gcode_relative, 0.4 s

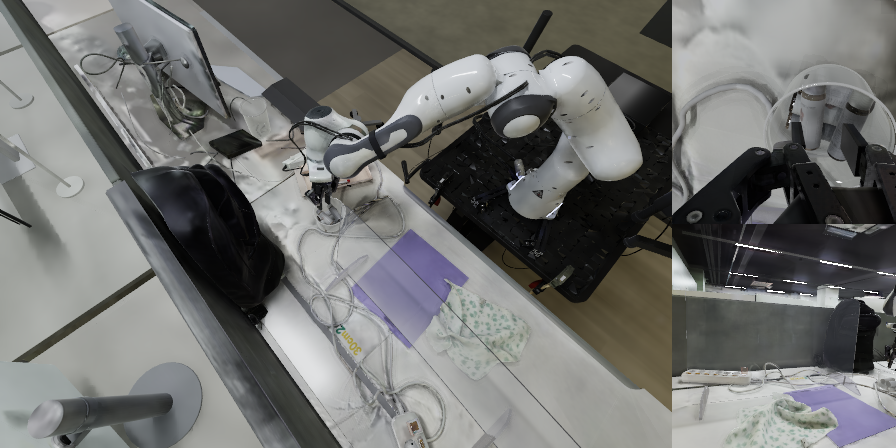R 561 -473 104, 15 17 -97, -99 -4 -16, 34. Camera 894 -30 1032, -30 -34 -89, -75 66 0

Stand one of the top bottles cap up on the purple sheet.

G91 G1 X0.5 Y1.7 Z-31.8 A-0.1 B0.1 C0.3 S34.8
